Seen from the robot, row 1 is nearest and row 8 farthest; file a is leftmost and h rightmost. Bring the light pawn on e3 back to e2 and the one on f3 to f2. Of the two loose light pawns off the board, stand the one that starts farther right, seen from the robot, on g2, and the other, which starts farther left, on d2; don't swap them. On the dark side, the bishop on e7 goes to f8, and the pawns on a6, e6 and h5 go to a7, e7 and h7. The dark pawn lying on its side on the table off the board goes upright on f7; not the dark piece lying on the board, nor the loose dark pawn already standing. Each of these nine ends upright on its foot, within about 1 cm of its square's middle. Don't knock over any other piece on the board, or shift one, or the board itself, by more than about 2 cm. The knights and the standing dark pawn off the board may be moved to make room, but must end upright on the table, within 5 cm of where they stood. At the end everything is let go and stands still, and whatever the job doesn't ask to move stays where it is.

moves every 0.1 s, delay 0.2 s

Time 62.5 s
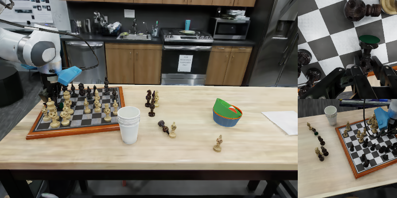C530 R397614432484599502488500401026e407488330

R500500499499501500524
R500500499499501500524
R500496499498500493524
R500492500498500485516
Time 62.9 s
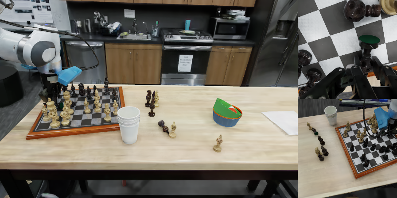C530 R397614432485599502488500401030e407488330

R499490501497500479507
R497487501496500477500
R500486501496501475500
R504485501495501475500
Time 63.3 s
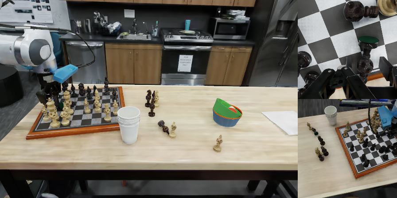C530 R397615432499600501488501401050e405488330

R507486501495502474500
R507488502495502474500
R506491504496502474500
R505494505495502475500
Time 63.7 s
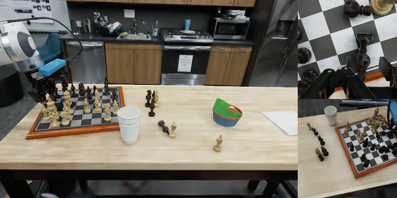C530 R397613431524597498489501401050e401488332

R505497506495502475500
R505498507495502474500
R505499508495502474500
R504500507495502474500
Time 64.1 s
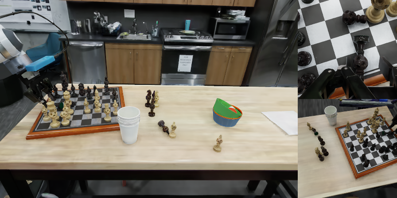C530 R397611431545589496489501401050e398490335

R504501507495503474500
R504502507495503474500
R503503507495503473500
R502505507496503473500
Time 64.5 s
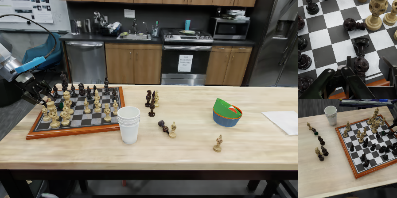C530 R398612431569572493490501401050e393496344

R502505507497503480495
R501504506497503487495
R503500505498503493500
R504495504498503496500
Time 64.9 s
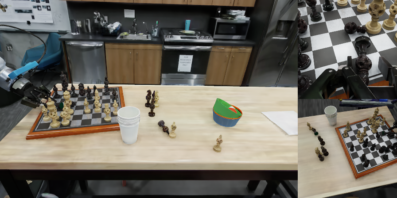C530 R398614431583555492490501401046e388504352

R504495503499503497500
R503496502498502497500
R503496501498502497500
R501496501498502498500
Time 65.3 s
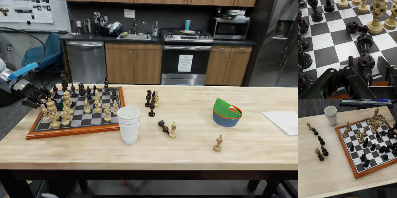C530 R398615432584553491489501401045e387506354

R500497500
R499498500
hold
R499500498
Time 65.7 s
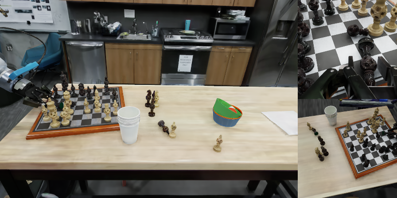C530 R399614433585551490488501401045e386507355

R500500498
R500500497
R500500498
R500500498
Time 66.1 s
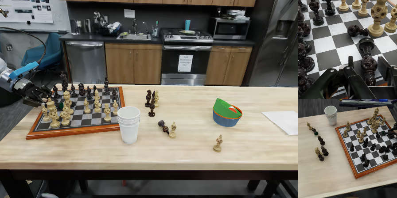C530 R399614433586551489488500401045e385507355

hold
hold
hold
hold
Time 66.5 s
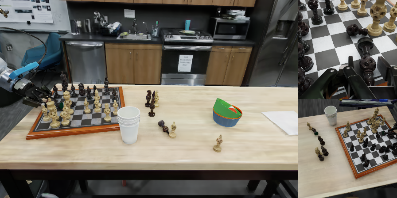C530 R399614433585551488487499401045e385507355

R499498497
R499496495
R499496495
R499496496
R499496496501499500460
R499496496501499500460
R499496496501499500460
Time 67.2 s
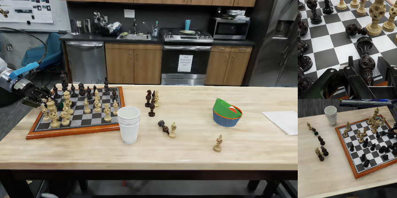C530 R399614432585551488487499401043e385507355

R499497496501499500469
R499491496501499500474
R500486496500499500474
R500474497500500500474
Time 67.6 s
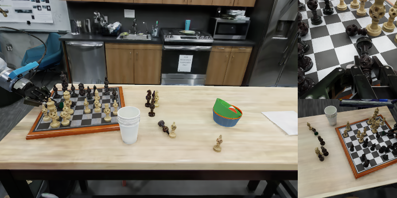C530 R398613432585551488487499401026e385507355

R500463497
R500469497
R500479497
R500492497
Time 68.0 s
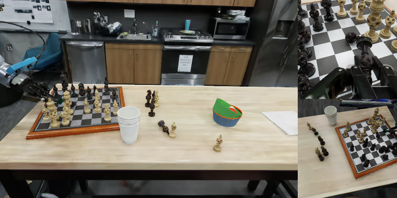C530 R398607432585552488487500401026e385504352

R501500496
R501503497
R501502499
hold
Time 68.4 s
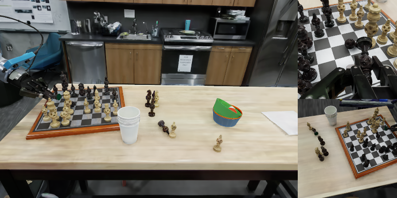C530 R398603432585552489487499401026e386502350

R500500502
R500500502
R501500502
R501500502
R501500502
R500500502
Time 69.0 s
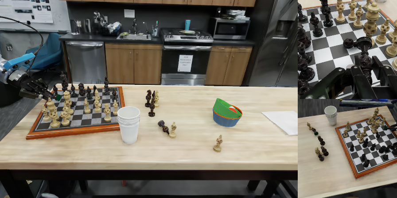C530 R398603431585551488487499401026e386502350

R500500502
R499500502
R500500502
R500494502501503502490
R500488502502508505490
R501481503503514510490
R502476503503519514490
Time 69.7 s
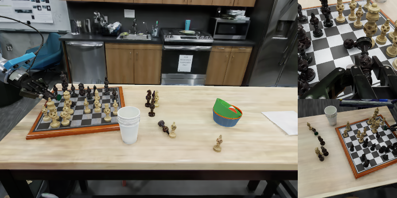C530 R398603431585552488486499401026e386502350

R504474505504522516490
R505474507505522517490
R507478510505522517490
R508481512506522516490
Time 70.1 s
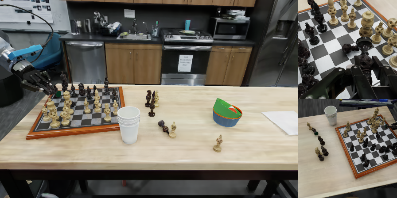C530 R400596433575562476469501405026e389501349

R509484514506522516490
R510487516507522515490
R511491518508523514490
R512494519509524514490
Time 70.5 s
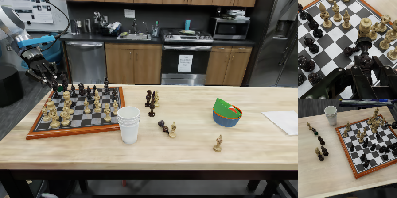C530 R404590436557575466449501414026e394500349

R512497521511525513490
R512500523512525512490
R512502526513525511490
R512504529514524511490
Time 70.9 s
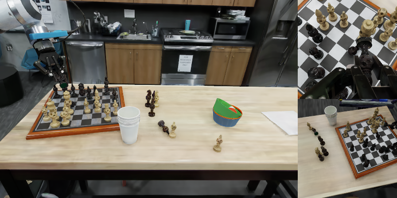C530 R409585440539584463431499427026e399501350

R512505530515524510490
R513505531516525509490
R514505530516525508490
R515505529516525508490
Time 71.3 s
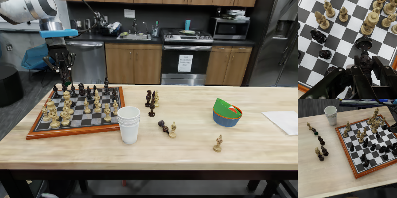C530 R413584445521592467417499445026e403501350

R515505528517525507490
R516504527517525506490
R517504525517525504490
R517504522517525503490
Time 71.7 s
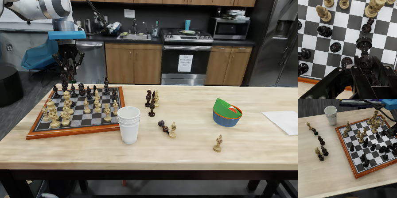C530 R418584453507597478406499465026e408501349

R517505519517525502490
R517504516517525501490
R517505514517525500490
R517505513517525500490
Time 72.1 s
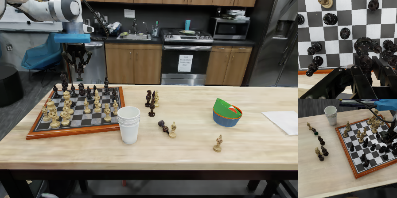C530 R424585462500600494401500487026e410500347

R517507512517525499490
R518508511517525498490
R518510510516525497490
R518511509516525496490
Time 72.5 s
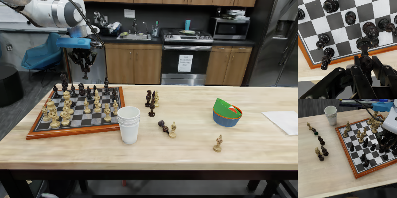C530 R428586468501600509400500507026e411498345

R518514508516525495490
R517515508516525493490
R515518506515524491490
R513520504515524491490
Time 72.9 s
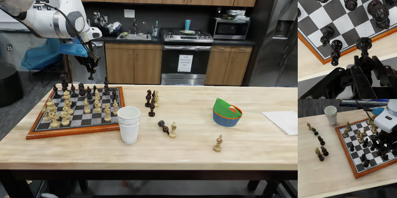C530 R434590474508596526406498534026e410497344

R510523502515523490490
R508524501514523490490
R505520500510516493490
R502519501508512495490
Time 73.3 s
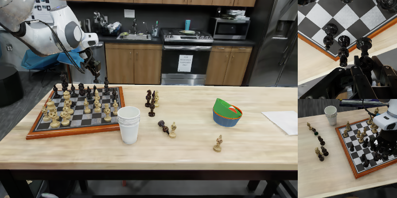C530 R438595477524590535416501555026e407498345

R502516501506508496490
R504515501506507496490
R503515500505505497490
R502513500504504497490
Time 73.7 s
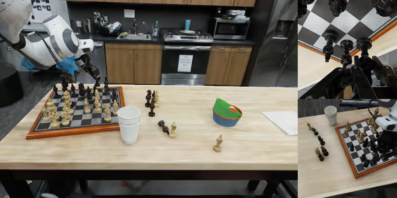C530 R439600477533587537424501565026e403499347

R501513500503502498490
R501512500503501499490
R500513500
R501511500
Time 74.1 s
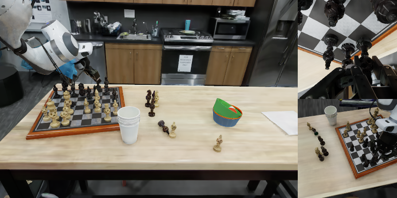C530 R439603477536585538427501568026e402500349

R501509500
R500506500
R500504500
R500503500
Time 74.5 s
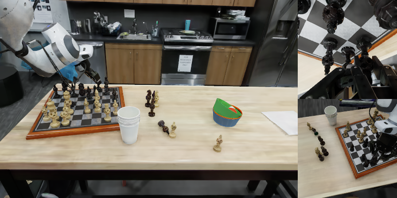C530 R439606477536585538427500568026e402501349

R500503500
R500503499
R500503499
hold
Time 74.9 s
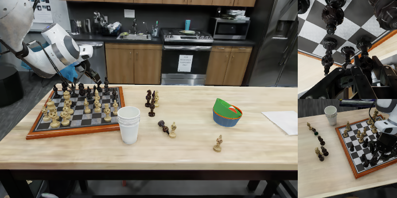C530 R439606477536584539427500568026e401501350

hold
hold
hold
R500499500500500500515
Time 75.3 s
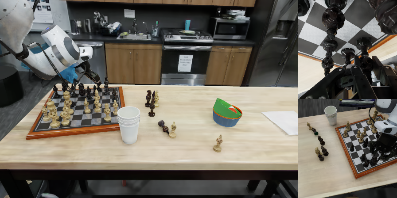C530 R439607477537584540427499568026e401501350

R500498500500500500515
R498495498500500500515
R496491496500500500508
R491480491
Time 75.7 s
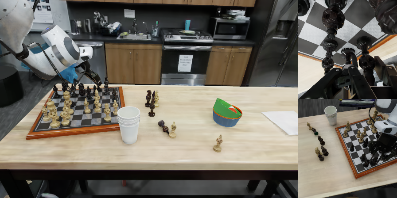C530 R439607477537584540427499568037e401501350

R487469485
R486460477496505503495
R487456469492511506495
R496460461488516510500
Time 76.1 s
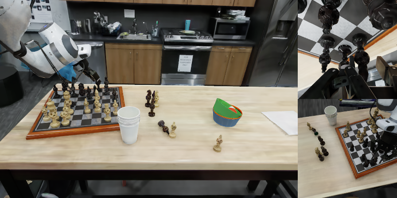C530 R437603477536584541426498568040e400499348

R503467458487517513500
R514479460487516515500
R524489464487515517500
R530498469488515518500
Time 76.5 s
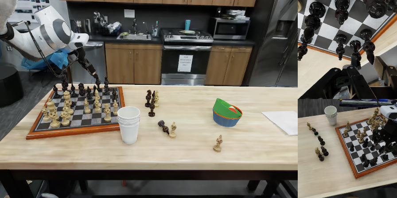C530 R438592468536589529439499579036e400494341

R532502474488515518500
R530506479490515519500
R526508485491514519500
R516508493493509515500
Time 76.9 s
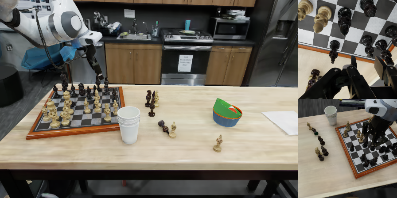C530 R450590458527595514455499589036e403493339

R512509497494507514500
R508509500495506513500
R507508500496505514500
R506506500497504513500
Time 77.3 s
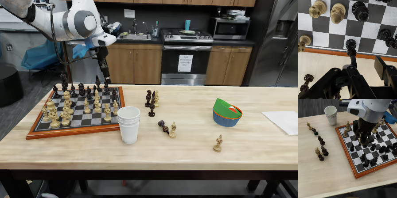C530 R459592453517598506469500595036e407495341

R502504502497502511500
R500503503498501510500
R497502504498501510500
R497502503498501510500
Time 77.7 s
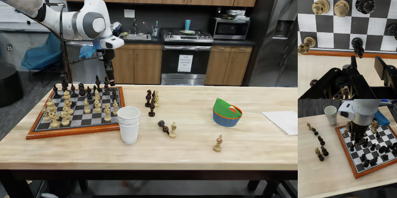C530 R463594451511599503475500597036e410497343

R498502502498501510500
R499502502499501510500
R498502503499500510500
R495501504499499509500
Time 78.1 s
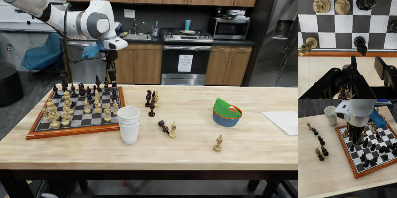C530 R465595450507600501480501598036e412498344

R493500505499497508500
R490500506500497507500
R489499506500497507500
R489499505500497506500
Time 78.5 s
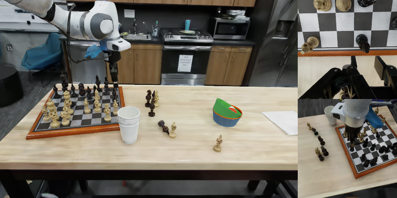C530 R467596449505600500482501598036e413499345

R490499505500497506500
R493499504500497505500
R496500503500498504500
R499500502
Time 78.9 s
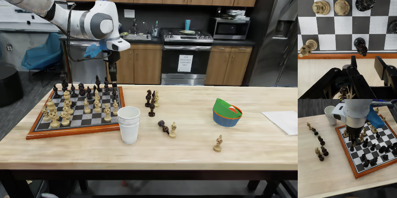C530 R465596450503600500481500598036e413499345

hold
hold
hold
hold
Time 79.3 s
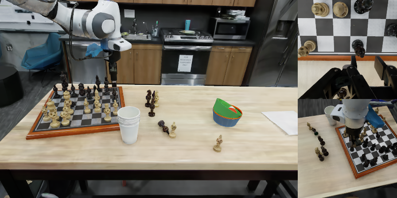C530 R465596451499600500479499598036e414500346

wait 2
R499506498
R499512498
R498522498
R498530498
R499532499
